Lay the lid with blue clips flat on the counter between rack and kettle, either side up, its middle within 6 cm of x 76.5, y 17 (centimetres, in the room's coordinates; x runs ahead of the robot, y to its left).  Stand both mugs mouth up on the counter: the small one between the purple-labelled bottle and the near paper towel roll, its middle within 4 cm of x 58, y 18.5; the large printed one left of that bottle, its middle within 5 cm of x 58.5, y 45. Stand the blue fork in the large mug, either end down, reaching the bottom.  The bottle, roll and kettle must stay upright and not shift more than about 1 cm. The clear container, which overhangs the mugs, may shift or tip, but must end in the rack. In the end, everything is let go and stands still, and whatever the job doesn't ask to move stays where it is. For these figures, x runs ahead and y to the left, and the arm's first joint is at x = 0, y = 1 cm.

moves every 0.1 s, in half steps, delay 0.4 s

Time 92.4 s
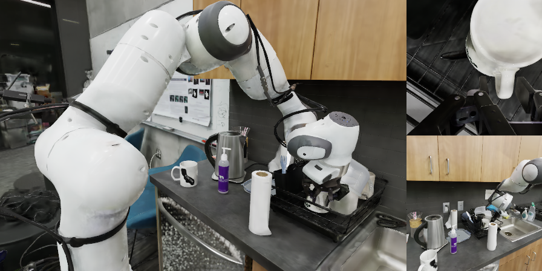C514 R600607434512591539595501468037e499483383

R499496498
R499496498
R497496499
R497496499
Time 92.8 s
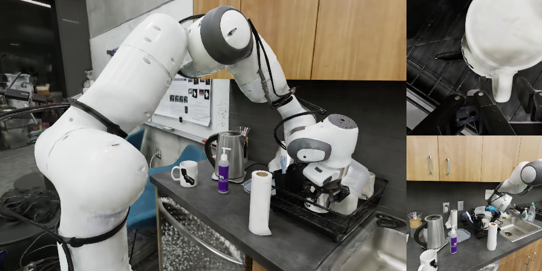C514 R601609435513591539595500468037e500485384

R496496500
R496498500
R496498500
R496498500
R496498500500500500463
R496498500500500500463
R496498500500500500465
R497498499500500500476
R497496499500500500484
R497496499500500500484
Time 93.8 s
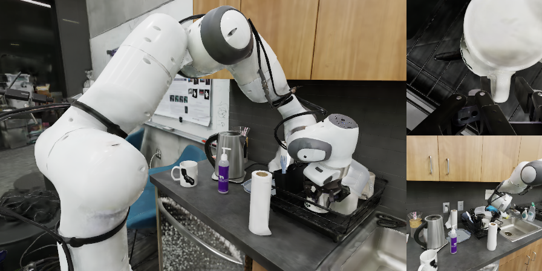C514 R602608434513591539595500468029e500485384

R497496499500500500484
R497496499
R497496499
R497498499
R497498499
R492486502
R486474504
R470466512
R456462518
R447456518
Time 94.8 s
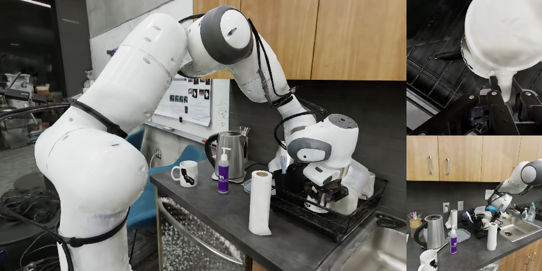C514 R601608434513591539595500468015e500484384

R442452518
R450430506
R460412494
R470390483
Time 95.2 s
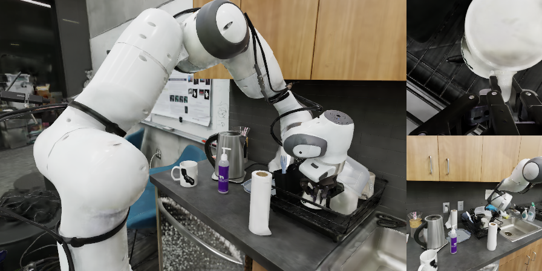C514 R596604437512591540595500470015e496481383

R477376478
R482406480
R484442483
R488476488498502505490
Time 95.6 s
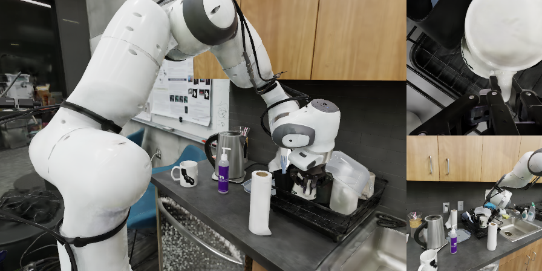C514 R590597440513591540595499470015e491475381

R493496490498502505490
R497502495496502506490
hold
R504496500
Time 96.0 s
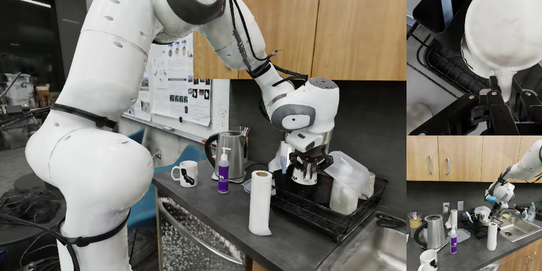C514 R588583438515590541595498470015e485468375

R507494501
R509494505
R509496505
R507498506
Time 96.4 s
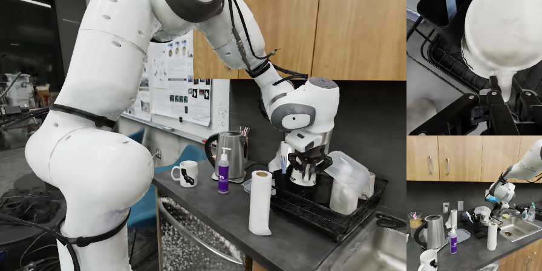C514 R586584436513591539595500469015e484467374

R505502502
R503504501
R503506501
R503506501
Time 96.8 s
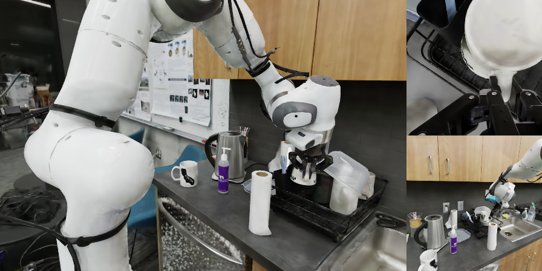C514 R587583437512591539595501469015e484467375

R497460495489492490490
R493414490476486482490
R480386496471480476490
R463372506470476474490
R439402519472472478490
R421440525471468480490
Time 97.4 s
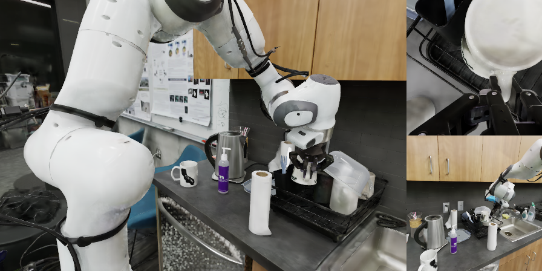C514 R588581436513593535596497471015e483466374

R409478533470466483490
R407500538470464483490
R406508541470464483490
R407508543471464485490
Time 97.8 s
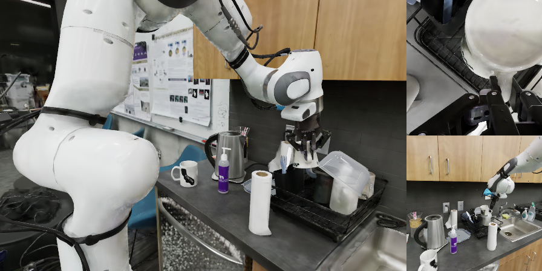C514 R586565438523595520597479485015e476462371

R409504542471464485490
R410500544469462486490
R412498543468462484490
R413498545468462484490
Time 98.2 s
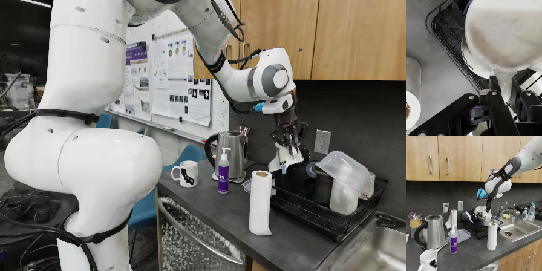C514 R574565445532595506594467509015e470460371

R414500544468462484490
R417504545468462484490
R423512544468462484490
R427520542466462483490
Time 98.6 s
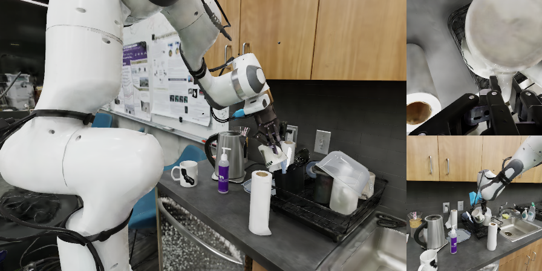C514 R564566451540592496588463529015e466460373

R436530538465464481490
R442538536462464480490
R449546532462464480490
R454552530461464478490
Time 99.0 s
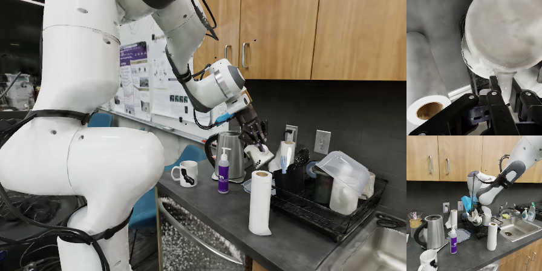C514 R553566458551585488576461552015e462460376

R459558525462466475490
R462562522462466475490
R463564519461466476490
R464566519461466476490
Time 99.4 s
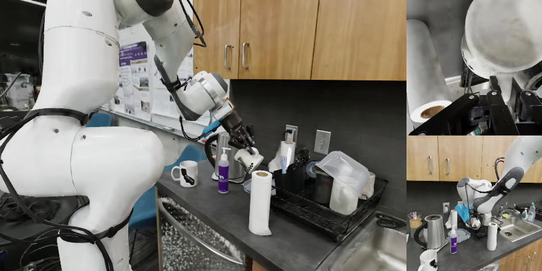C514 R546570461561577483564464568015e458462380

R464568517461466476490
R464568517461466476490
R464568517458468475490
R463568515458468475490
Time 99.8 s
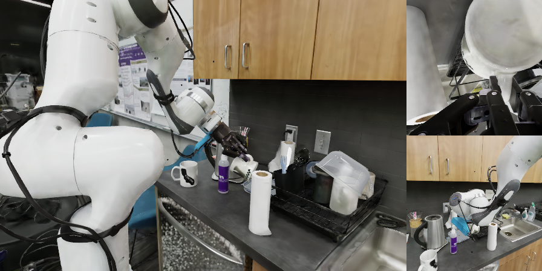C514 R542578464574565481548470583015e453467388

R464570517458468475490
R465572514458468475490
R470574512465474481490
R477574506472480487490
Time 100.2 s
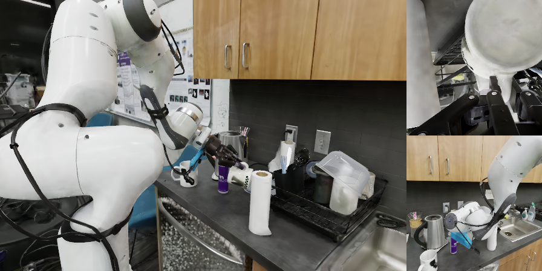C514 R538587466586548483529482594015e446475397

R484558503481486493490e470550531
R489552501486492498490e479540525
R493544499489494501490
R495542498492496502490
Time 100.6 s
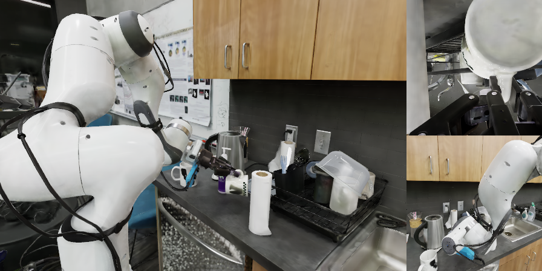C514 R534596468593536488515495599015e441483404

R494540496493496503490
R493540494494498505490
R492534493493498508490
R490530493493498508490
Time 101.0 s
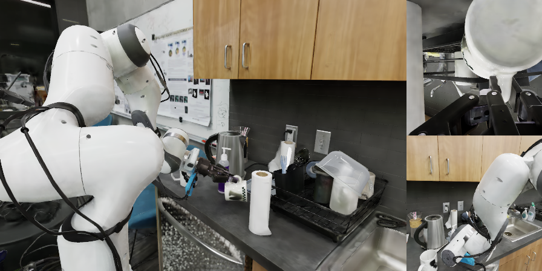C514 R533601468594532489513497599015e438489408

R490528492493498508490e490508502
R490526492493498508490e492506502
R489526490493498510514
R488526488493498510509
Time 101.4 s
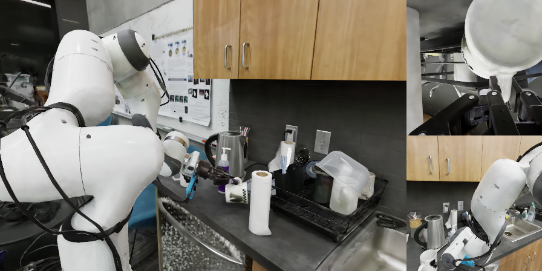C514 R534603469595531489512497599015e437491409

R490522487493500508509
R492518486494500507500
R492514488494500507500
R495510489
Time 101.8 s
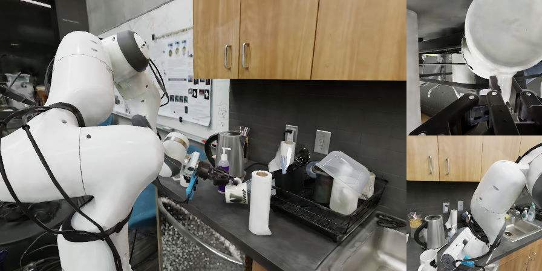C514 R534604469595531490512497599018e437492409

R498506492
R499502494
hold
hold
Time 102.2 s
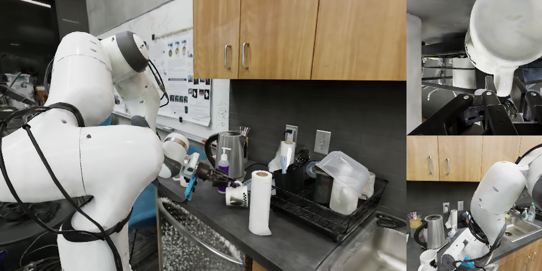C514 R533606469594533489511500599023e436492409

hold
R498498501503500516500
R498498501506500532500
R499496498506502546500
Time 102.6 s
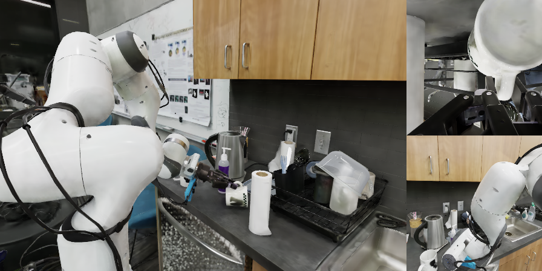C514 R533607468593534489511501599023e437492409

R502492495508502556500
R500490491508502560500
R498490490508502560500
R491492491508502560500
R486494493507500558500
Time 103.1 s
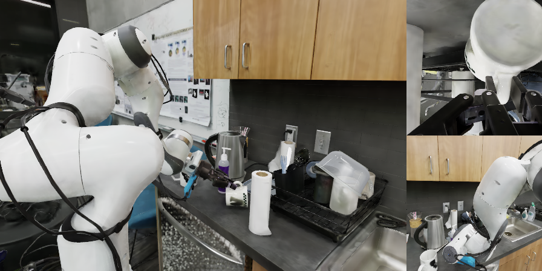C514 R532608469588546490511501599023e440488407

R484496494507500558500
R486496493506500557500
R486496493506500557500
R489496494506498557500
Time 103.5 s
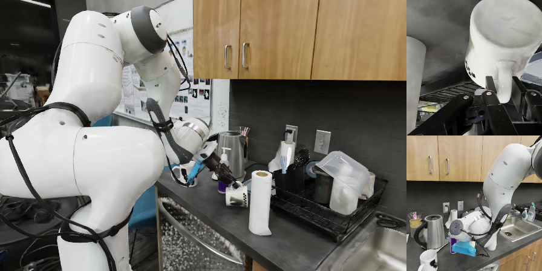C514 R534607469571570491512500599023e452479401

R487496495506498557500
R487496495506498557500
R488498497506498557500
R489498501506498557500
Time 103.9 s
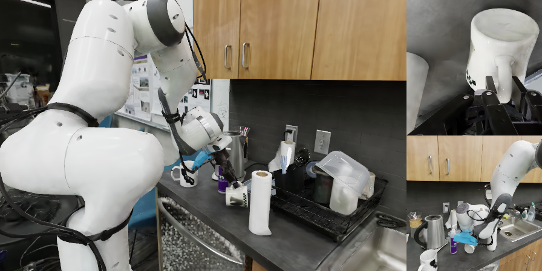C514 R533607468548588494512500599023e463474395

R491498500504500556500
R490498502502500556500
R489498505503500558500
R487502510502498561500
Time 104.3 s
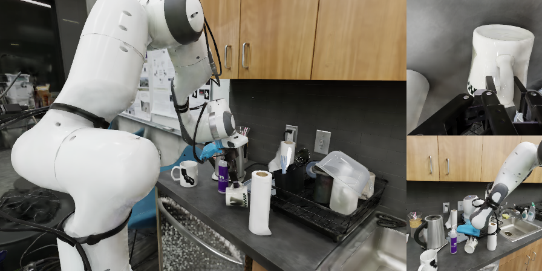C514 R533607468517598500512498599023e475472388

R489508514502498561500
R492510517503498560500
R494512520503500549500
R494510520502500539500
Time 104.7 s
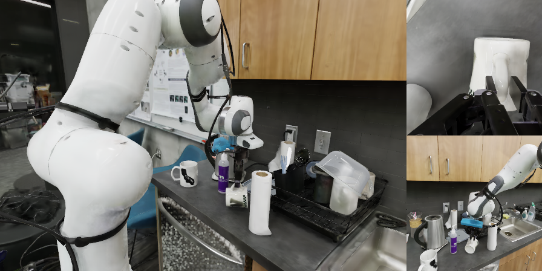C514 R532606466494600502512499599023e483472384

R491508519500500524500
R487504519499500516500
R485502516497500512500
R486500513496500511500
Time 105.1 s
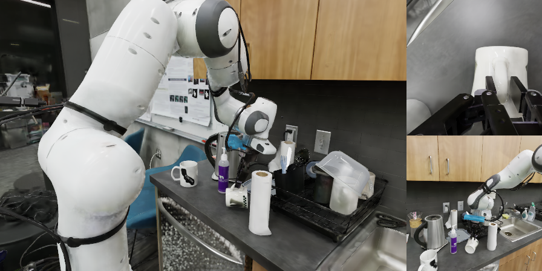C514 R533606466470595505512499599023e491477383

R489500509496500511500
R494500507497502508500
R497502503498502505500
hold
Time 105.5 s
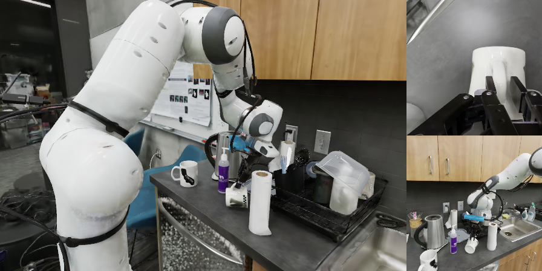C514 R532607467465594505511498599023e494479384

hold
hold
hold
hold
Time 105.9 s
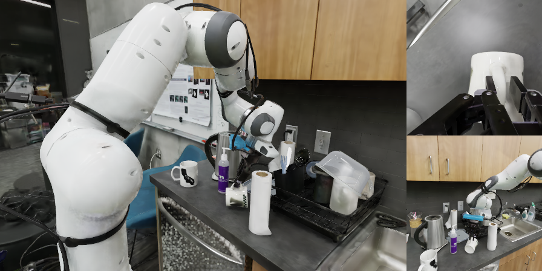C514 R531607468462592505511499599023e496481384

hold
hold
hold
hold
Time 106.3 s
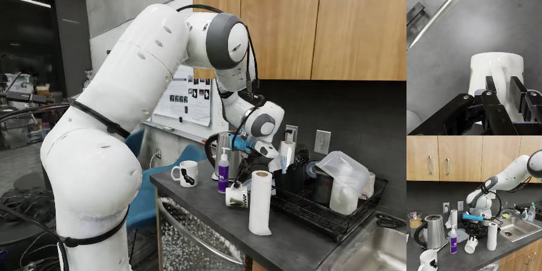C514 R531607468461592505511500599023e496482384

R501498497499500498476
R501498497499500498476
R501498497499500498478
R500498496499500498485
R500498496499500498485
R500498496499500498485
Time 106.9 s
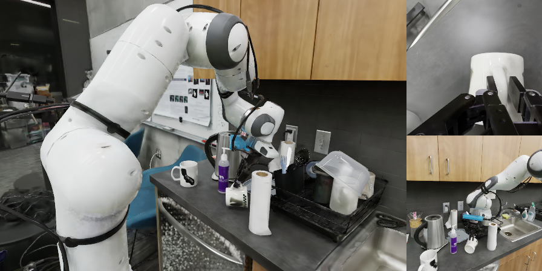C514 R531607468461592505512500599018e496482384

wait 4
R487484500497498484490
R474470501496496467490
R468468502496494453490
R462468498495490447490
R467476491497488446490
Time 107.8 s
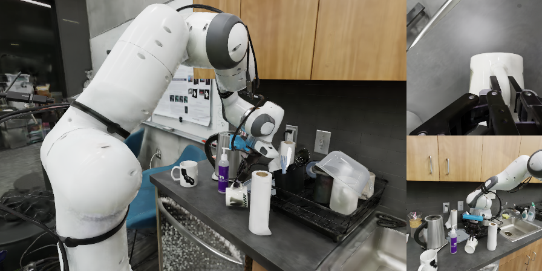C514 R531607468461592504512500599015e495481384

R478484486499486445490
R493494490500488447490
R501498497500488447490
R504504509502490446490
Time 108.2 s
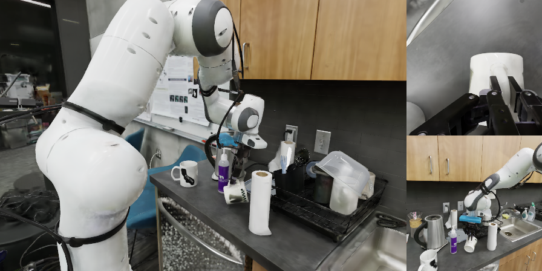C514 R526603470485599500507501600015e485474385

R502510519503492448490
R489516518504494447490
R476522515504494447490
R470526512503496448490
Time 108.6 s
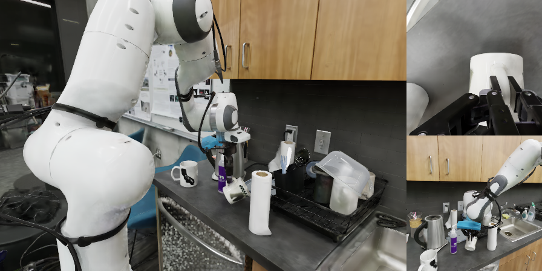C514 R525603469513599498502502600015e475470385

R466532511503496448490
R468534512503496448490
R475536512502496446490
R481538511498496444490
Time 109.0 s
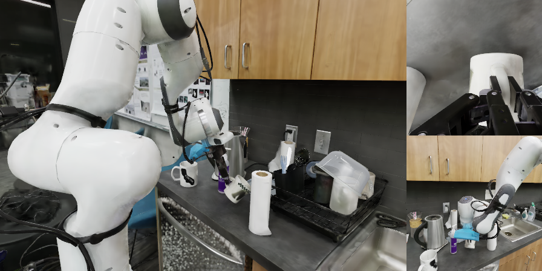C514 R523605470537593498501502600015e467469389

R485538511498498444490
R496528515498498457490
R503526521500496461490
R511522524499496463490
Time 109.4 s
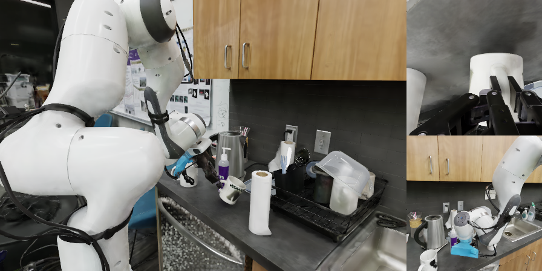C514 R516609469560580501500500600015e455472394

R514520525499496463490
R511520524498496468490
R509520524497496470490
R511520524496496471490
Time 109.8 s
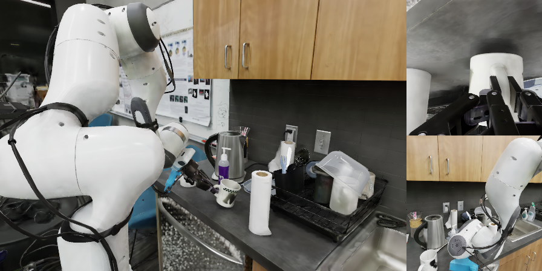C514 R512613468574567500500499600015e445477400

R513518523496496473490
R514518522495494476490
R514518522496494478490e458556528
R515514519496496482490e466546522
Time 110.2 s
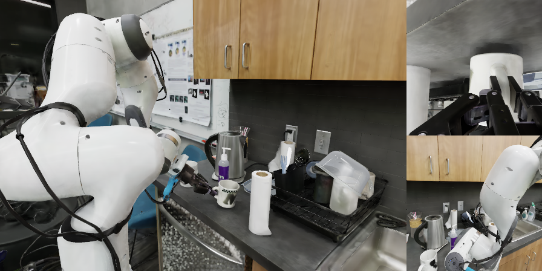C514 R511616468582557500500499600015e440482403

R515508519496496486490
R513506518496496491490
R512504517495498494490
R511502515495498494490
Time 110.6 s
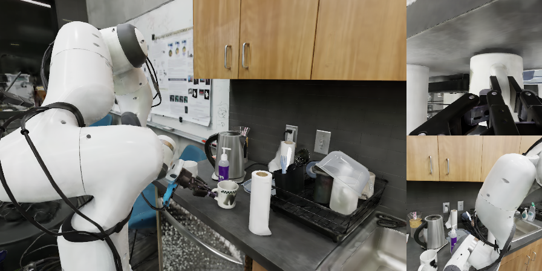C514 R511618469587550501500499600015e436487406

R510504513495498494490
R509506509495498494490
R505506506494498496490
R502504504
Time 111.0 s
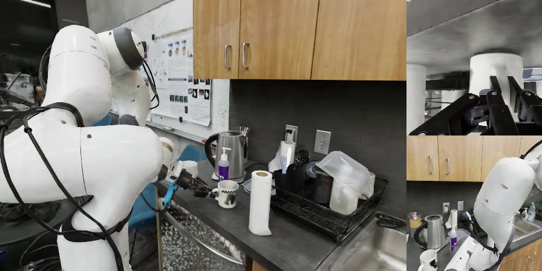C514 R512618470588548502499498600015e434489407

hold
hold
R498496496
R498498496
